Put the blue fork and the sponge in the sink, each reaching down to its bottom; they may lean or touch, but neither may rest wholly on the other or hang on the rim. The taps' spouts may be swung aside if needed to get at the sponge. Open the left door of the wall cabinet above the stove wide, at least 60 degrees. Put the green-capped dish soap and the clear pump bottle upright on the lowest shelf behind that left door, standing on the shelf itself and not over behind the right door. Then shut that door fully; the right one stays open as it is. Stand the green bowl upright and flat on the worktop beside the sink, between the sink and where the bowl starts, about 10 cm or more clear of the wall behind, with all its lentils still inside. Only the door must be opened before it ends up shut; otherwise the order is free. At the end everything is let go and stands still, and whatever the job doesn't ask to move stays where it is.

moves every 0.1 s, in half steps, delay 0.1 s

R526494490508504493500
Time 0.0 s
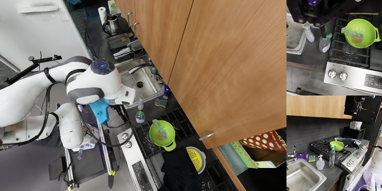C563 R472674310503600492445509583089e357626282

R554486477516508487500
R577482466523510480500
R589478458527512478500
R585476460528510480500
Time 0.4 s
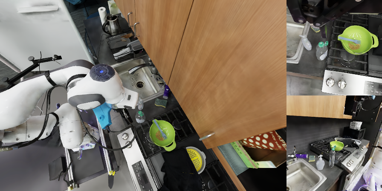C563 R479673307510599498449507586089e357626282

R586474461527510478500
R587470463527510478500
R588470465525510479500
R589472462524508478500
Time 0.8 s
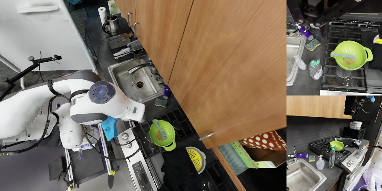C563 R491670301522597510455501589089e359625280

R592472460523508476500
R593474458520508475500
R568480469515504482500
R568480469513504482488
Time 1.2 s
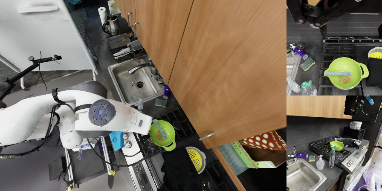C563 R504667296535592519460497592089e362624279

R576478467513506479488
R588474460513506474490
R568480469510504481500
R569482468509504479488
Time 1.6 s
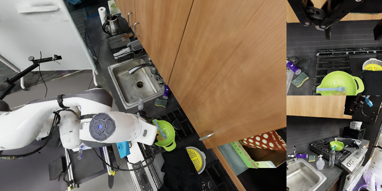C563 R514665290546586522464495593077e364623278

R577480469507504476488
R589478462509506470491
R569484471506502478500
R569488468506502478489
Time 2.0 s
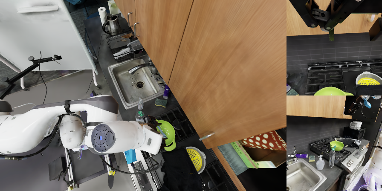C563 R524662285557579522468497595065e368621277

R575486466505504477489
R585482460507506471489
R568486469504504477500
R571488472503504480490
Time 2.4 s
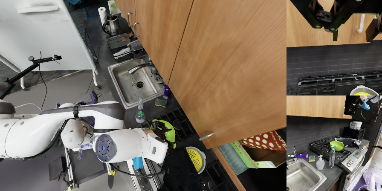C563 R534661279567571522471498596053e373620276

R581486473502504478490
R584484474502502478492
R591486482502502483500
R594488489501502486500
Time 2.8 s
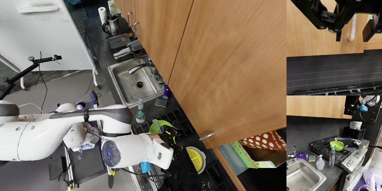C563 R544660276575563521474498597043e379618274

R574488493500500491500
R571488500497500495500
R565488503
R564488504
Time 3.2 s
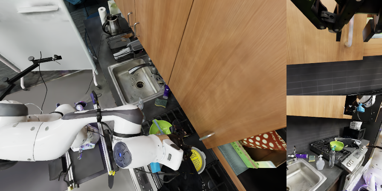C563 R553660276577560521475498597043e388617274

R551490501
R547490502
R541490500
R538490499
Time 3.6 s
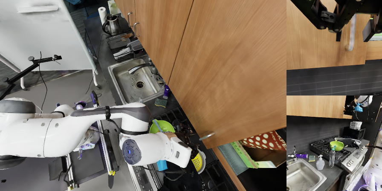C563 R559660277577560520476499597043e395615275

R536490498
R534490499
R532490500
R532490500
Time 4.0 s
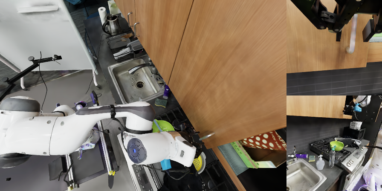C563 R562660278577560520476499597043e398615276

R528490501
R521490497
R517490497
R513490495498498497460
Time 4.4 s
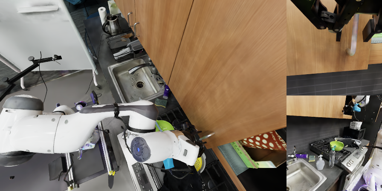C563 R565660278577560520476499597043e401614277

R511490496498498497460
R511490496498498497460
R510492497498498497469
R506494499499498498479
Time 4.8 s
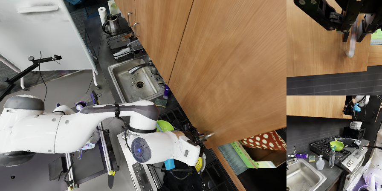C563 R566659278578560520475500597016e401614277

R504496503500498500488
R499494507500498500489
R499494507500498500489
R499494507500498500489
R499494507
R499494507
R499494507
R499494507
R499494507
R499494507
R499494507
R499494507
R499494507
R499494507
R499494507
R499494507
R499494507
R499494507
R499494507
R499494507
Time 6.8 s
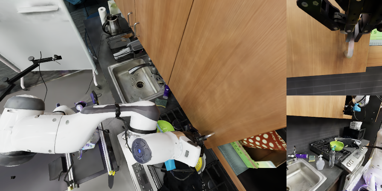C563 R566659277578560520475500597010e401614277

R499494507
R489494504502504499490
R478494501502510499490
R456494495502518499490
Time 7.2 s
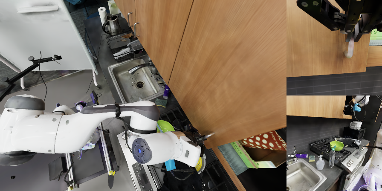C563 R566659277577560520475500597010e401614278

R436494487501526497490
R414494486503536496490
R397494484503540494490
R404496487505536493490
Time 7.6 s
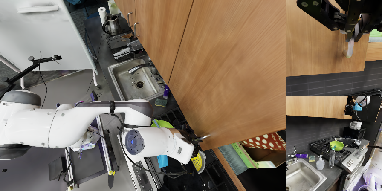C563 R560659275578562510486502599010e395613282

R397496491505536493490
R390496495507538492490
R409496498505532493490
R405496502504534491490
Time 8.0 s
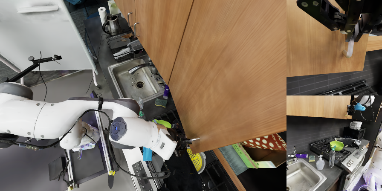C563 R548659273578562497502502600010e384613290

R400496505504536491490
R417496507504530491490
R407496510504534491490
R400496514504536491490
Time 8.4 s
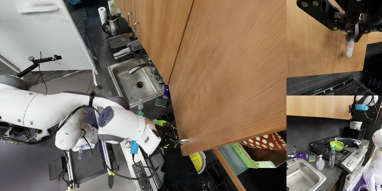C563 R538659272577562486517502599010e375615300

R416496514503530494490
R408496519502534492490
R401494523502538492490
R420494521502532492490
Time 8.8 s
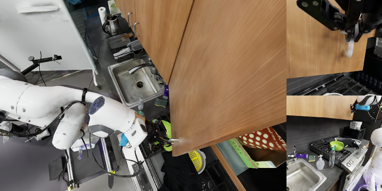C563 R527659273575562475530501595010e366619310

R413494525500534491490
R409494530500536491490
R428494526500530491490
R422494532499534489490
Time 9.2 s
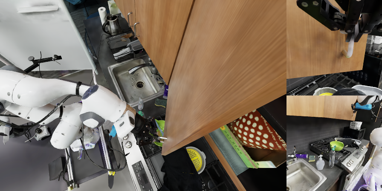C563 R516659276569563464544502590010e357626320

R419494536499536489490
R437494530499530489490
R433494535499532489490
R428494540498536488490
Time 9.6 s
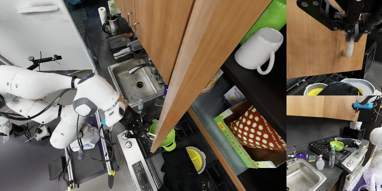C563 R505659279563563454557502582010e348635328

R447494532499528489490
R443494538498532488490
R439494543499534489490
R457494533499528489490
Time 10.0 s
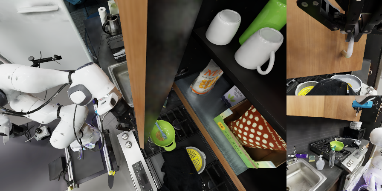C563 R495659285556562445569503573010e342644333

R451494539499532489490
R449494544500534491490
R464494534501528490490
R460494538500532491490
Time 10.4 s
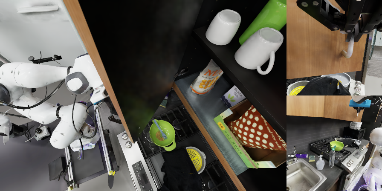C563 R486659291548561437578503562010e339653338

R456494545500536491490
R468494534501530493490
R465494540501534493490
R464494543501538493490
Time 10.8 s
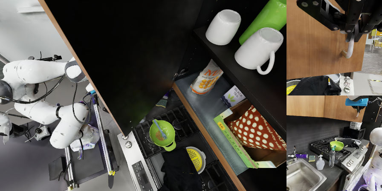C563 R478659299540560431586503551010e337658340

R475494530501532493490
R474494535501536493490
R470494542501540493490
R481494527501534493490
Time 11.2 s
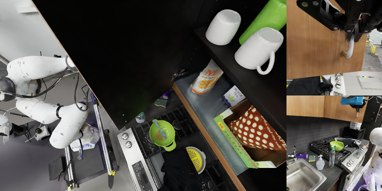C563 R471659308531560426592503540010e338660344

R480494529501536493490
R484494525499536494490
R484494525499536494490
R492494511499532494490
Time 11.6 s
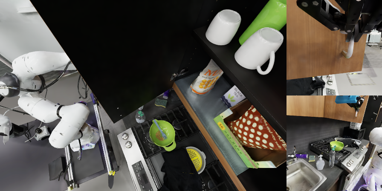C563 R466659316522560423596502529010e341662349

R496494505499530494490
R499494498500528496490
R500494496500526496490
R501494493500526496490
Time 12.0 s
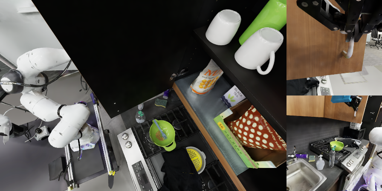C563 R463659322516559421598502521010e344662352

R503494489500524496490
R505494481500522496490
R505494481500522496490
R505494481500522496490
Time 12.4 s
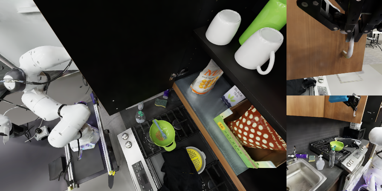C563 R461659325512559420599502517010e346663355

R504494482500524496490
R504494479500522496490
R507494476500520496490
R509494470500518496490
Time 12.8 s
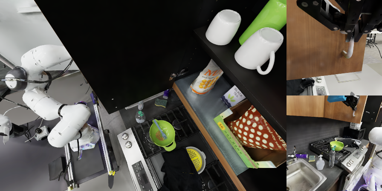C563 R461659327510559420599502514010e347663356

R509494467500518496490
R511494466500516496490
R509494467500514496490
R508494473501510497490
